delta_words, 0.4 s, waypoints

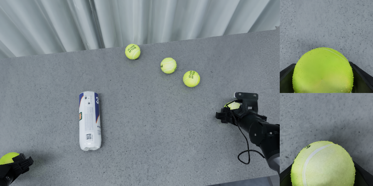R 346 698 250, 6 82 57, 100 -1 -9, 62. L -402 651 64, -29 80 52, 88 0 48, 62. Camera 737, 0 91 42, 100 0 0

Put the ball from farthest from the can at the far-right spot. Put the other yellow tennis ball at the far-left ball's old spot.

R right 1 down 9 away 3 cw 1 close 41 L left 13 down 53 away 18 tipnear 2 ccw 1 tipright 1 close 41
